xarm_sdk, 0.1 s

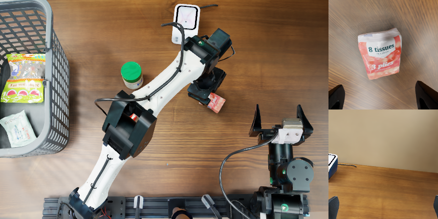R 244 -272 200, 100 -8 1, -8 -98 17, 101. L 334 -116 84, -12 -30 -95, 81 -59 8, 69. Camera 30 29 904, 30 0 -95, -2 -100 -1
right.set_servo_cartesian([244.4, -271.7, 200.1, 88.1, -80.5, 87.2])
right.set_gripper_position(850)
left.set_servo_cartesian([334.3, -116.2, 84.5, 175.0, 18.0, 52.4])
left.set_gripper_position(577)

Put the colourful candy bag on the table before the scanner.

right.set_servo_cartesian([244.4, -271.8, 200.3, 87.8, -80.5, 87.4])
left.set_servo_cartesian([348.6, -73.6, 139.2, 171.4, 12.1, 47.9])
left.set_gripper_position(619)
